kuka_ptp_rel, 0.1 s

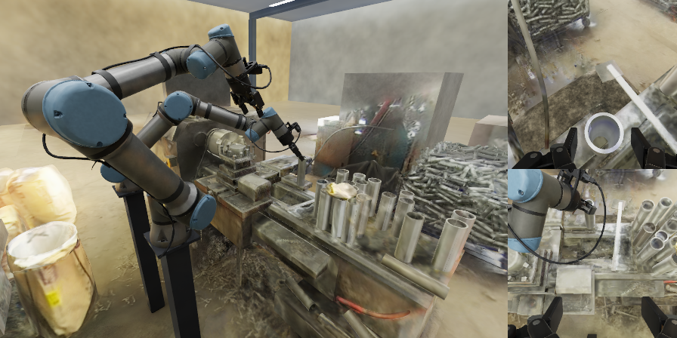R joints -73 -54 -110 -79 84 15, 370 -334 1352, 49 2 -87, 1 -100 -1, 88. L joints -118 -138 -63 -31 85 8, 745 -291 1082, 50 -39 -77, -62 -79 -1, 64. Camera -240 -1058 1496, 60 71 -37, 76 -64 0

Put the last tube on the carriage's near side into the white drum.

L: PTP_REL {A1 -0.01, A2 -0.17, A3 0.11, A4 0.07, A5 0.00, A6 0.00}
